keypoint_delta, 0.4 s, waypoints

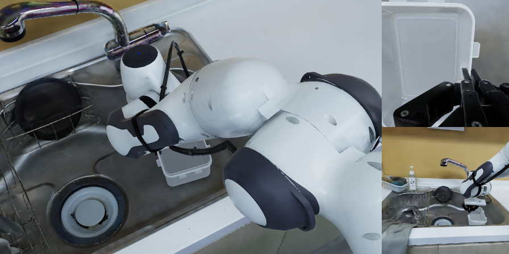R -85 981 640, 4 100 3, -95 5 -30, 5. Camera 1153, 0 81 59, 100 0 0

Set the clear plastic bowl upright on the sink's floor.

R501499499497501498505500500
